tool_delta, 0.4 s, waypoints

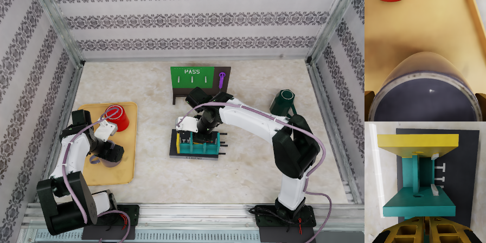R 26 861 443, -29 96 3, 5 -1 100, 4. L -314 893 413, 10 96 27, 93 0 -36, 92. Camera 963, -3 86 51, 100 3 0

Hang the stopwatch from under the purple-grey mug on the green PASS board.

R498499500501499501496 L499502498500500500501
